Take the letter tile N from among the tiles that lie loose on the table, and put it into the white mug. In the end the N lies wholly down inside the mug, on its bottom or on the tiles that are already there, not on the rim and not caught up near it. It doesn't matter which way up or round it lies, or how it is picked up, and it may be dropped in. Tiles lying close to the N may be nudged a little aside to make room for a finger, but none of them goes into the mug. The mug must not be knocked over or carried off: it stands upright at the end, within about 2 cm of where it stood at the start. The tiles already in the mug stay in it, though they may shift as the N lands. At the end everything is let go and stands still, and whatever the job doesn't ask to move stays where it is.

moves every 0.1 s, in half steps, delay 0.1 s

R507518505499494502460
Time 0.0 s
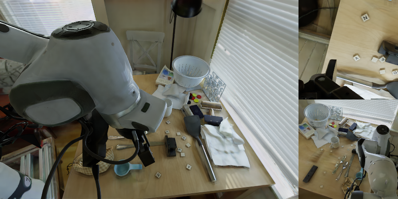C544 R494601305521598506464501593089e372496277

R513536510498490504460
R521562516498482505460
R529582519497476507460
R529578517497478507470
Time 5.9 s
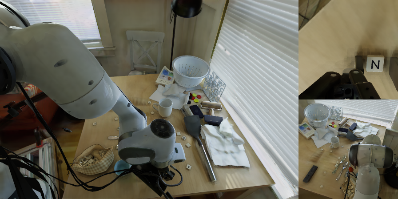C544 R505673312499600500420499560036e434519302

hold
R497500501500498500464
R497500501500498500464
R498500499500500500466
R498500499500500500477
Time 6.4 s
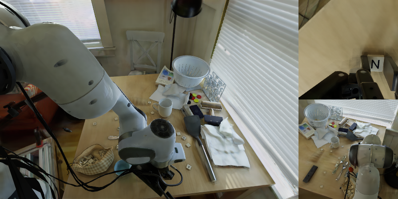C544 R505673312499600500420499560020e434519302

R498500499500500500483
R498500499500500500483
R498500499500500500483
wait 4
R498490499
R499482502
R499456508
R500432515
R503404538
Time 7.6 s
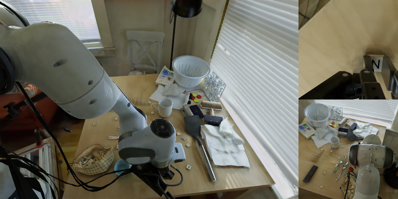C544 R506672313500600500420500560017e433518302

R499384556
R501378586
R504382605
R504404605495502502490
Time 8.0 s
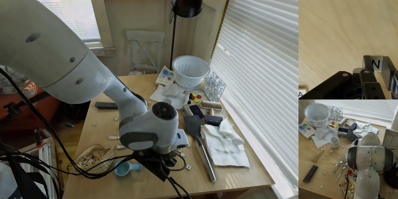C544 R508659322501600503419499559017e427513302

R506428595495504502490
R507446584492504503490
R505464553492504503490
R508470556492504503490
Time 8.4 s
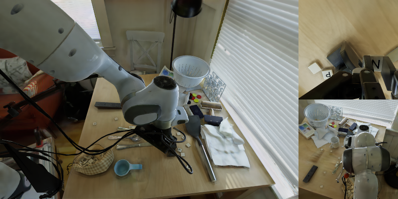C544 R509648339501600504419499558017e422510305

R512474562492504503490
R514474576492504503490
R512482562492504503490
R514486567492502503490
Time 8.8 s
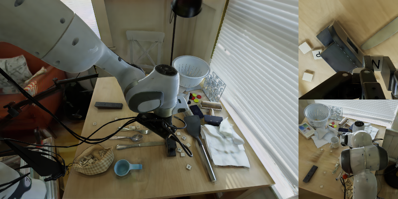C544 R510644349500600504419498559017e422511307

R515490570492502503490
R519490581491504500490
R517492565491504500490
R518494569491504500490
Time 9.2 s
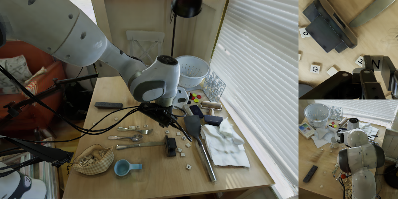C544 R512642360500600504419498558017e423513311

R519496572490504502490
R521496581490504502490
R517498565491504500490
R518504569491504500490
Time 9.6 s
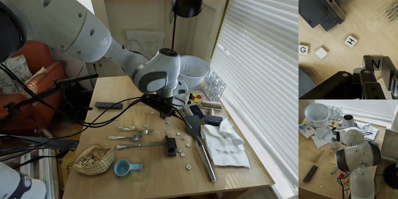C544 R513641372500600504419497558017e425517315

R519506572491504500490
R521508581489504500490
R519506565489504500490
R519510570489502500490
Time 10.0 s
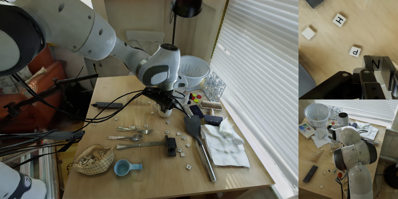C544 R515642383500600505419497559017e427521320

R520512568489504500490
R521512566489504500490
R518510547489504500490
R517512540489504500490
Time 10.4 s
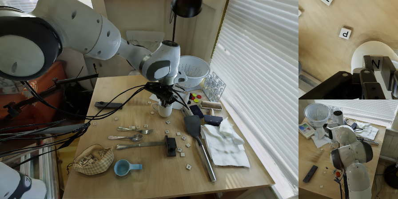C544 R516643393499600504419497558017e430527325

R513512534489504500490
R512510532490504498490
R509508528490504498490
R508506521490504498490
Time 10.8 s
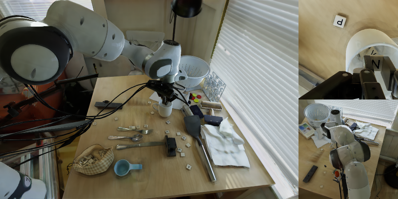C544 R518645399499600504419496559017e432532328

R506506516490502498490
R507506514490502498490
R505506513489504500490
R504504511489504500490
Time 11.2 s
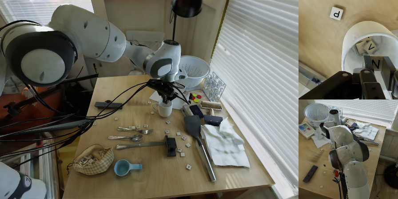C544 R518646402499600505419497558017e433535330

R504504511490504498490
R503504508490504498490
R500502504490504498490
R500502500490504498490
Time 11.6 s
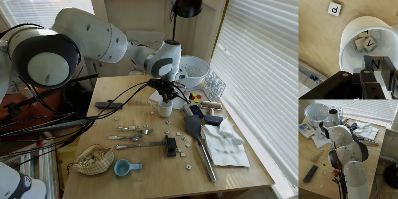C544 R519647404499600505419496558017e433536331

R499500497489502500490
R499498497489502500490
R499498497490502498490
R501498498492504499490
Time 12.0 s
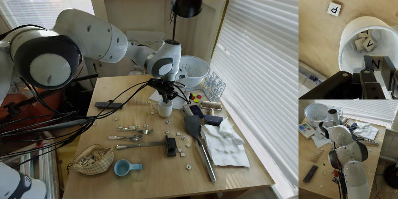C544 R519647404499600503419497559017e433537331

R500500500495502498490
hold
R502502496
R502500495
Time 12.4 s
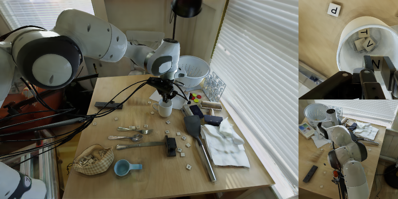C544 R519647405500600501420499559017e433538332

R502500495
hold
hold
hold
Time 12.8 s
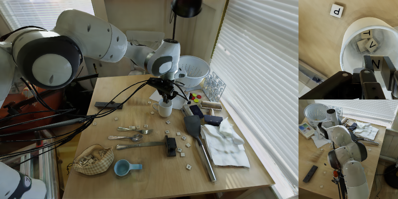C544 R519647404500600500420500560017e433538332

hold
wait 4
R498498499500500500540
R498498499500500500540
R498498499500500500540
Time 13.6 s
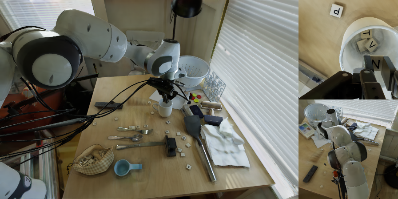C544 R519647404500600500420500560022e433538332

R498496499500500500540
R498482499500500500540
R498470499500500500540
R498444499500500500535
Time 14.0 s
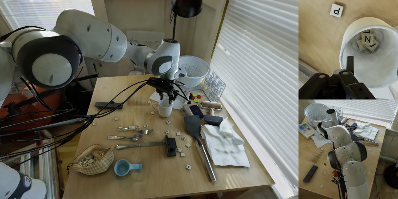C544 R519646404500600500420500560058e433538332

R496424498499500502526
R496408498499500502517
R497402497499500502507
R497414497
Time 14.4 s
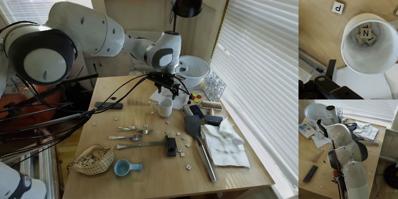C544 R519637405500600500420500560089e432535331

R495432496
R497456497
R497472497
R499486497
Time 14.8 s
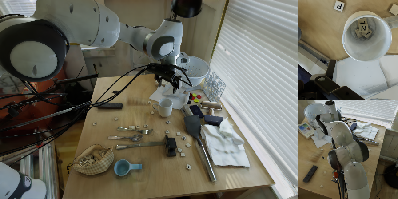C544 R519627404500600501420500560089e430531329

R499492497
R499494497
R499494497
R499494497
R499494497
R501494498
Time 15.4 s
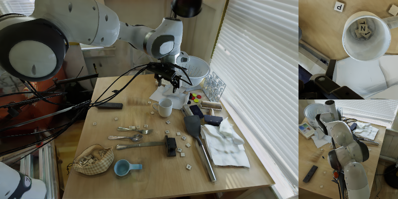C544 R519626404500600500420500560088e430531329

R501496498
hold
hold
hold
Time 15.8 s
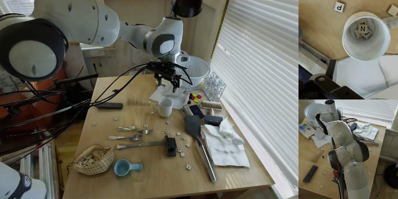C544 R519625404499600500420500560088e430531329

hold
hold
hold
hold
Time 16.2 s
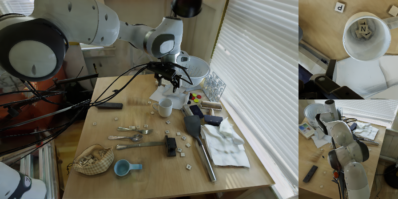C544 R519625404500600500420500559088e430531329

hold
hold
hold
hold
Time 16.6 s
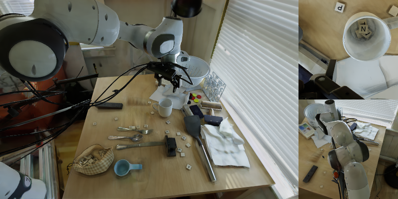C544 R519625404500600500420500559088e430531329

hold
hold
hold
hold
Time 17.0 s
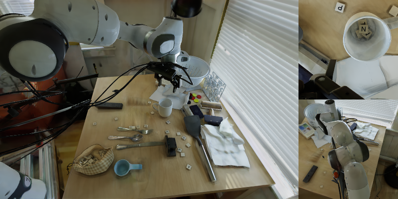C544 R519625404500600500420500560088e430531329

done
